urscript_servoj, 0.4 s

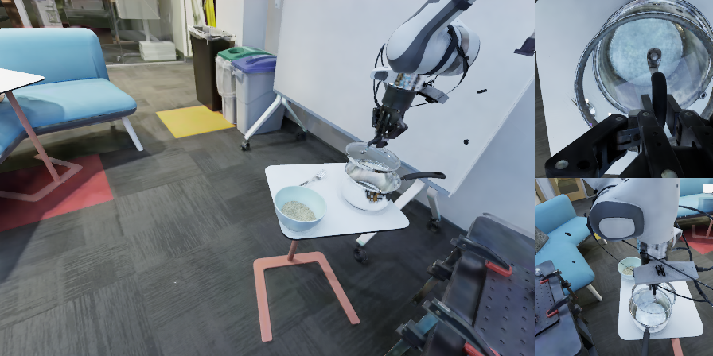R joints -24 27 -8 -121 10 147 -97, 489 -310 209, 1 2 -100, -82 57 0, 13. Camera 304 454 561, 49 -64 -60, -74 -66 10
servoj([-0.4224, 0.4691, -0.1479, -2.1076, 0.1731, 2.5668, -1.6847])
rq_move(216)

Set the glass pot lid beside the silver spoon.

servoj([-0.2675, 0.6450, -0.1763, -1.7554, 0.1575, 2.3881, -1.2075])
rq_move(254)
